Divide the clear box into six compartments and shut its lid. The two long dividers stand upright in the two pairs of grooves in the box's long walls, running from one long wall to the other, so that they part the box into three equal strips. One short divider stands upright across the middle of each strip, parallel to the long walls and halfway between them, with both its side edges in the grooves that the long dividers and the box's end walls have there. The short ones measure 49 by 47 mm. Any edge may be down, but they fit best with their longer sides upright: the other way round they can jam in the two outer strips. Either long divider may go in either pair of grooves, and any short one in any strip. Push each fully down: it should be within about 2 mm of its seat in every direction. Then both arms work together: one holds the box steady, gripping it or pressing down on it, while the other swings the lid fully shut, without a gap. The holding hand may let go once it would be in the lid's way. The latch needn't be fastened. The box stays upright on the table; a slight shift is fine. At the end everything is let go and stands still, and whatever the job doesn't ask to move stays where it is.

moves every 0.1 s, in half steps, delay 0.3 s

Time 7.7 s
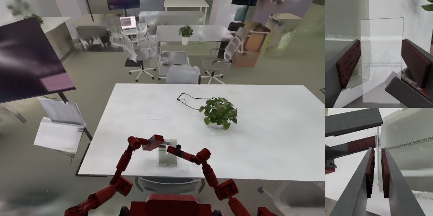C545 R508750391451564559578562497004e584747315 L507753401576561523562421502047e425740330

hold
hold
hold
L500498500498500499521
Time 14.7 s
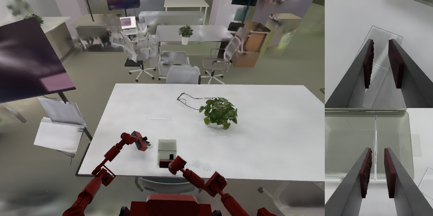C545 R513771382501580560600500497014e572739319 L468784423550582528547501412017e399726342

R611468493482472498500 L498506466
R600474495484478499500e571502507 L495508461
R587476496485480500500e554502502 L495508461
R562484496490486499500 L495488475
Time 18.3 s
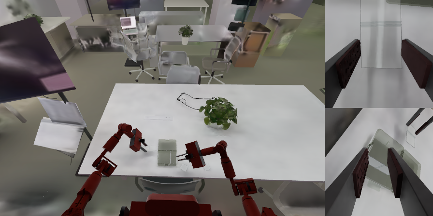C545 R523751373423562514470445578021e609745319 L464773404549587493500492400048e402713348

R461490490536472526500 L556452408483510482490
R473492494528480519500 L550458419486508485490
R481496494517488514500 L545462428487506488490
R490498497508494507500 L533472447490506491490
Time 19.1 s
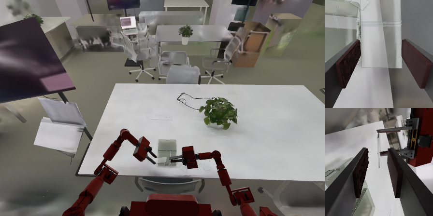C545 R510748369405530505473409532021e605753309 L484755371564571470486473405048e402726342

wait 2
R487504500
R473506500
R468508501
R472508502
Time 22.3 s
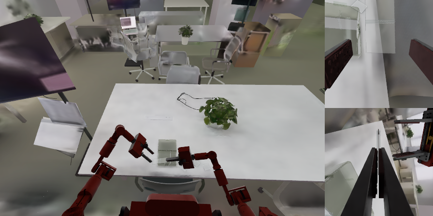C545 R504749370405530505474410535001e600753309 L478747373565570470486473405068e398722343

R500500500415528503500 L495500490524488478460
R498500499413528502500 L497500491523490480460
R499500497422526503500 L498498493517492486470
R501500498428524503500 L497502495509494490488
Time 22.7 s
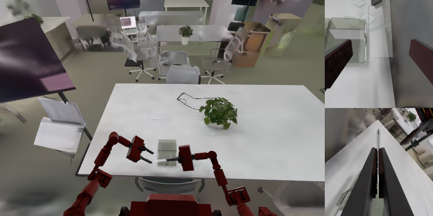C545 R504749370405530505484438577001e599754309 L478746372576563485490489401060e392733336

R500500500449516503500 L509508499506498495494
R500500500468510501500 L521516498
R500500500484506499500 L530520497
L532522497
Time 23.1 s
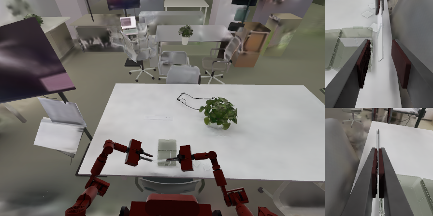C545 R504749369405531505502489599001e597754308 L478746371582556496494500400024e388741328

L528518498
L523516499
L513508498500500500477
L504502499500500500477
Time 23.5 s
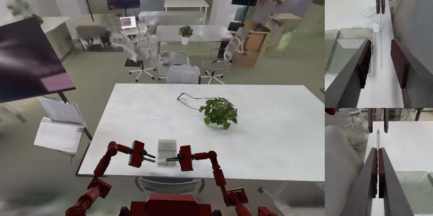C545 R504749369405532505505499600001e596754308 L484749371582556496495501400023e392744326

L500500500500500500492
hold
hold
hold
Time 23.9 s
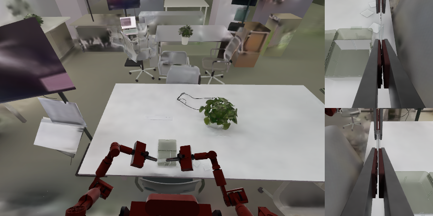C545 R504749369405532505505499600001e596754308 L486751371582557496495501400001e393744326

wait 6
R500500500499500502526
R500500500500500500526
R500500500500500500514
hold
hold
hold
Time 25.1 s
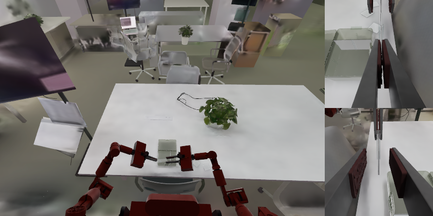C545 R504749369405531505505500600026e596754308 L486751371582557496495501400001e393744326

R521494498
R540486498
R558500501495506484534
R565516501491512470534
R563542507484520451518 L505504510497484501499
R558562510478526435500 L511506518494470505499
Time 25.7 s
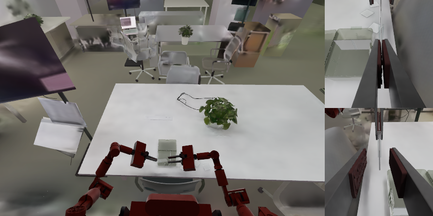C545 R509748369406533505506501600034e599753309 L486751371582557496495501400001e393745326

R555564511480528431500 L518514524493450508499
R556564509479526433500 L520518531490432512499
R554564508477526432500 L522520532488428513499
R530534505487516460500 L512510514496458507499
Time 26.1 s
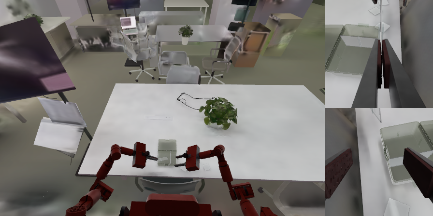C545 R522758370427568512524510597060e604747316 L487752374580559508512498401001e395747324

R528532505489514461500 L510508514498456506499e365376603
R544550505483522447500e435462528 L507518523494430513499e450408593
R542548505482522444500e423458524 L505528525490412518499e579466548
R529534501485516460500 L511522524491408516499e666508504
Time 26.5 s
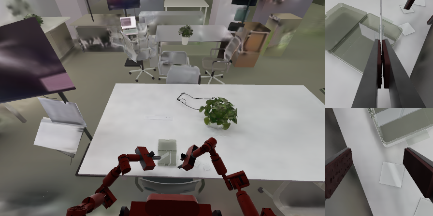C545 R531769371462592509543509590060e598738326 L492755378568565534551492414001e404750322

R518520503491510474500 L521510515494420513499
R508510502495504488500 L515514511490430512499
L516510509491440510499e635482469
Re488510490 L519514500496466505499e585496468
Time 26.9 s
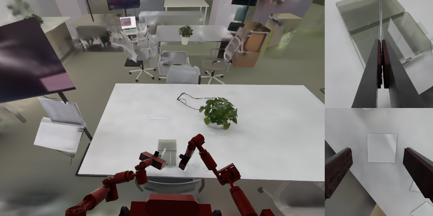C545 R538778372494600502556502583060e587730331 L493759382537574557587494452001e412743330

Re487512490 L519526493497486501499
L509518499
L504504499
hold
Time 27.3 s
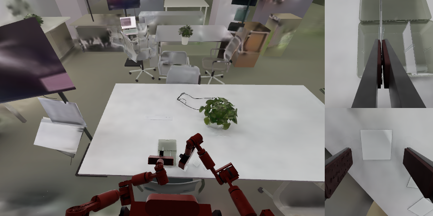C545 R539779373500600500557500582060e584729331 L496764385505579561600499494001e439741325

hold
hold
hold
hold
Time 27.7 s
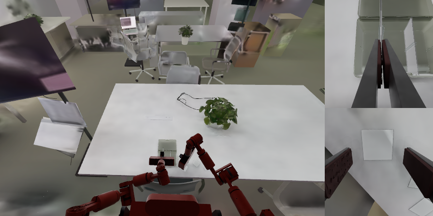C545 R539779372499600500558500582060e584730330 L497765384504579561600499495001e440741324

hold
L501512498
L501526498
L505528497
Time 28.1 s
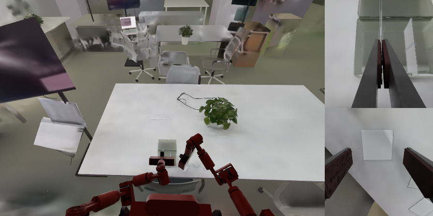C545 R539779372499600500558500582060e583730330 L497765384504579561600499495001e440741324

L507526498
L504514499e508512481
Le509508486
hold
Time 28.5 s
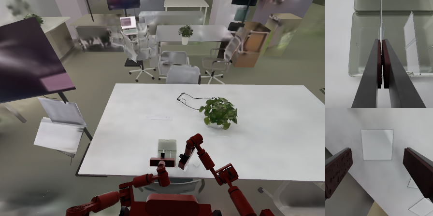C545 R539779372499600500558500582060e583730330 L498770384504579561600499495001e439743323

hold
hold
L501502498
L503504499499498502499
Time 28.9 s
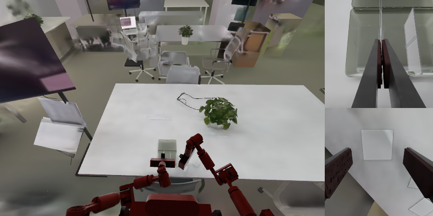C545 R539779372499600500558500582060e583730330 L498771384504579561600499495001e440744321

L503506499
L504504499
L504504499e509508486
L504502499e509508484
L503504499
L500504500
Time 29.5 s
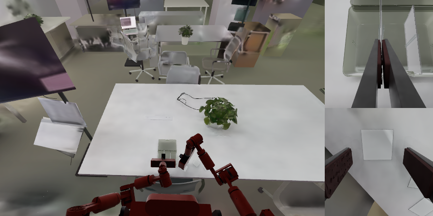C545 R539779372499600500558500582060e583730330 L499772384503579561600500496001e441744320

hold
hold
hold
hold
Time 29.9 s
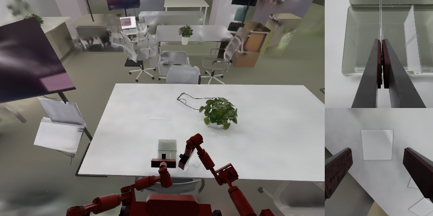C545 R539779372499600500558500582060e583730330 L499772384503579561600500496001e442745318

R498516499 L500518500
R496532501 L500534500
R496538501 L500532500
R498534499502498501500 L500524500
R498530499 L500514500500500500514e502512482
R500526500 L498504499500500500512e505510483
R500514500500500500494e488510490 L499484496500500500505
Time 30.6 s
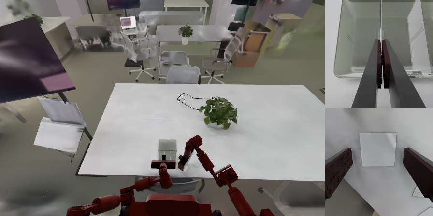C545 R539784373499600500558501582060e583732329 L499777384503579561600500496001e441746317

R500504500500500500494e488506492 L500464494
R500500500500502500483 L502448492499504496509
R500502500500500500485 L504436493498506493509
R500502500500500500493 L512444495491518476500
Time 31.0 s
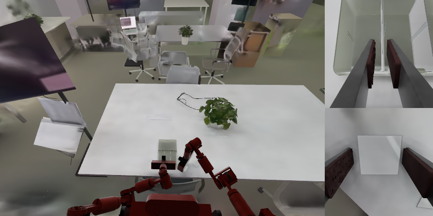C545 R538789372499600501556500583057e583735327 L499778383502579561600500495013e442748315

R500500500500500500495 L520454498485530460500
R500480500500500500495 L519464500483536453500
R500460500500500500495 L523466501481540448500e413510525
R480440511514500515505 L522466503481540448500e404502531
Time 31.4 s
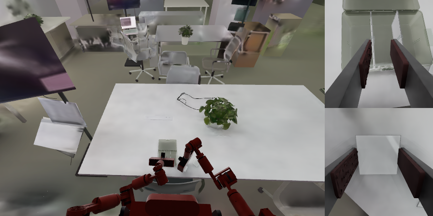C545 R538789372499600501557500582046e582735326 L502765382520581556598487485022e438745319

R461426517526502531500 L520464502482540450500
R445426521536502545500 L519468500483534455500
R435426526544500554500e522562448 L516472501483530459500
R440436523541500549500e518562443 L512480502488522471500e461486519
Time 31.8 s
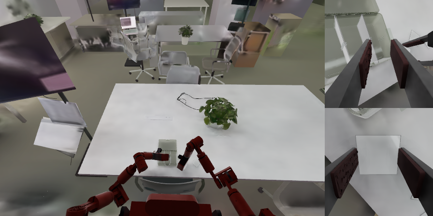C545 R535779374491599508557499582046e583735326 L507758382562571532577449462022e422748323

R449444522535502542500 L506484502493512481500e469486518
R464462514526502531500 L502492501498506493500
R477476507516500522500
R489490503507500511500
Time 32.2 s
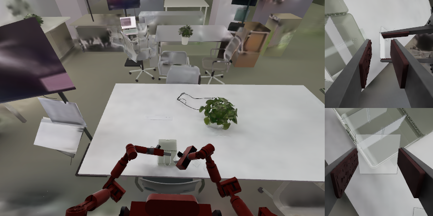C545 R523765378461586533558495582046e588745318 L509753382582556513555429456022e414747326

hold
hold
hold
hold
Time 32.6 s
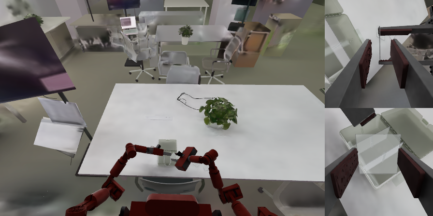C545 R518759380447573544559494580046e589751312 L510752382584553510551427455022e413746327

L515514500
L527526502
L533524502
L532520504
L518512502500500500478e500496506
L506502500500500500478e489496507
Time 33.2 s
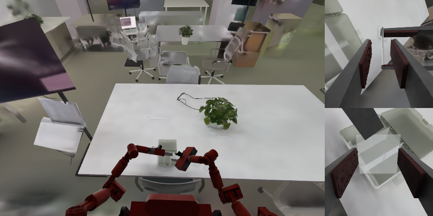C545 R518759380447573544559494580046e589751311 L513755383584553510552427455022e414746326

L499500502500500500493
hold
hold
hold
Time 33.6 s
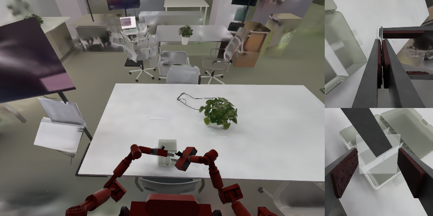C545 R518759380447572544559494580046e589751311 L517757382584553510551427455001e415746327

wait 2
R500500500500500500523
R500500500500500500523
R500498500500500500510
hold
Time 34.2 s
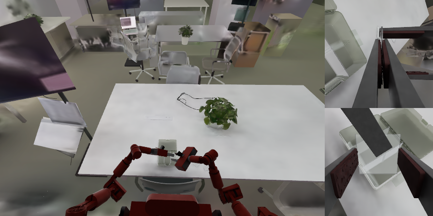C545 R518759380447573544559494580052e589751311 L517757382584553510551427455001e415746327

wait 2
R508490494
R514478488
R517476486
R517476486
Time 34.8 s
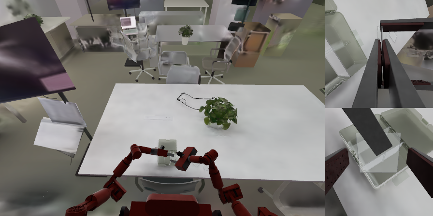C545 R518759380447573544559494580068e590751312 L517757383584553510551427455001e415746327

R511486493 Le487496507
R503496499 Le487496507
hold
hold
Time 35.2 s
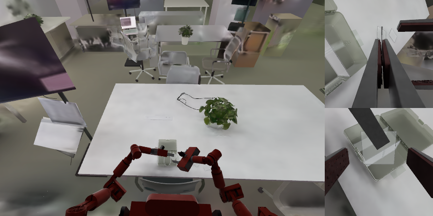C545 R521754377447573544559494580068e591750313 L517757383584553510551427455001e415746327

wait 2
R513488492 L491500501506508502499
R524474482499498497500 L482502503513516506499
R559500487495480482492 L467504504525528514499
R588532492492464470492 L456504505534538519499
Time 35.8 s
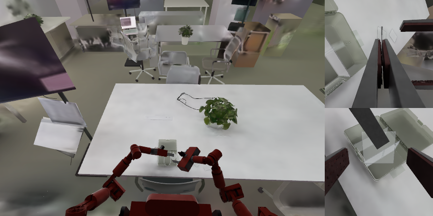C545 R522753377447573544559494580068e592750313 L516757383584553509551428454001e413744328

R604546495490460465500 L449504509535544521499
R610552497491458462500 L446504511537546522499
R612552497492456460500 L445504510540546521499
R613554495490454459500 L445506510541548523499
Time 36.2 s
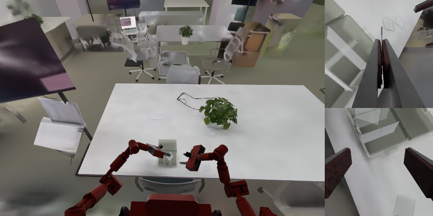C545 R536756374453582532542489590062e600745319 L509758384579561502544445429001e409738334

R613552495489456461500 L445504510541546523500
R612552497489456461500 L446502511539546523499
R601546498490460463500 L457508510532538518499
R589540498491466468500e513490504 L468508509525528514499
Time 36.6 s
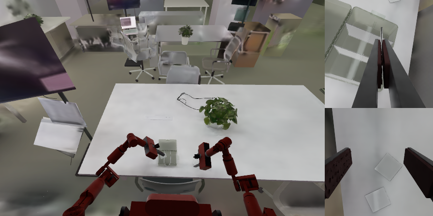C545 R559768373472595513505488599061e612738324 L497760385567574496520477405001e404727342

R563530499494476477500e503500499 L489516507514516509499
R539518497496486486500 L510520507
R520508498498492493500 L510512503
R506502500 L502504501
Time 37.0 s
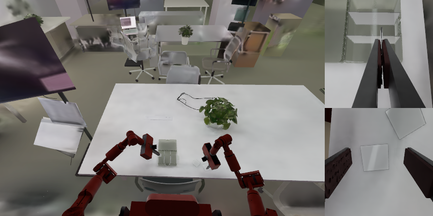C545 R580777373495600502476497597061e618734326 L490762387556583498496500400001e402722344

hold
hold
hold
L508508502
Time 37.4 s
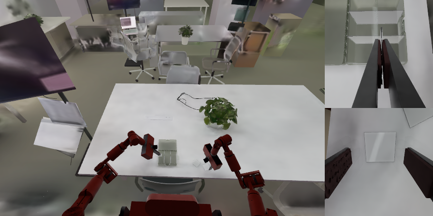C545 R583779372499600500471500596061e619734326 L491763388556583498495501400001e404721345

L513514506
L513516506
L513516504499500502499
L508508502
L504502501
hold
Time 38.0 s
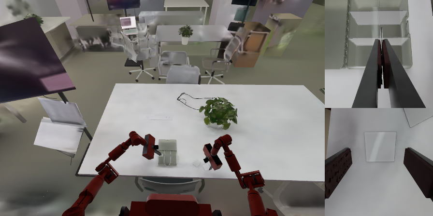C545 R583779372499600500471500596061e619734326 L493766389555583498495501400001e405722345

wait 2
L501502503
L503504503
L504504501
L506504502
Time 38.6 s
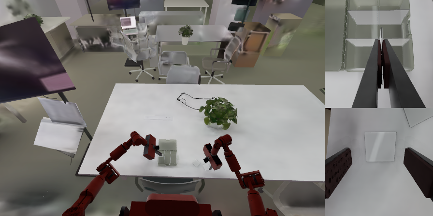C545 R583779372499600500471500596061e619734326 L494768389555584498495500400001e407722345

L504502501
L504502501
L503502503
L501500504
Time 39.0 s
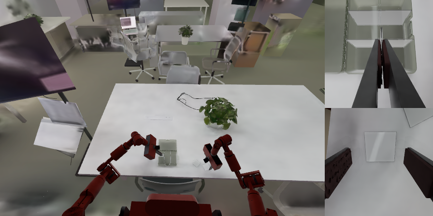C545 R583779372499600500471500596061e619734326 L495768390555584498495500400001e408722345

L501500504
hold
hold
hold
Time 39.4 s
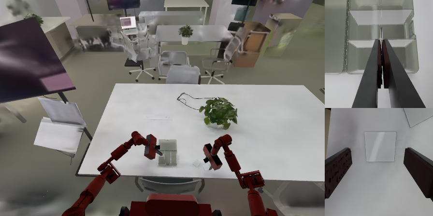C545 R583779372499600500471500596061e619734326 L495769390555584498495500400001e408721345

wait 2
L501514498501498498500
L501530498
L501524498
L500512500
L499506497
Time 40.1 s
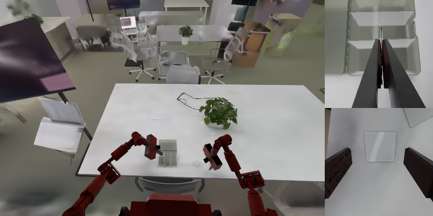C545 R583779372499600500471500596061e619734326 L496770390556583499496501400001e408722344

L499504497
L501504498
L499502496
L499502497
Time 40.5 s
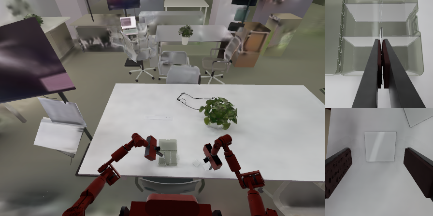C545 R583779372499600500471500596061e619734326 L496773390556583499496501400001e408724344

L500504500
hold
hold
hold
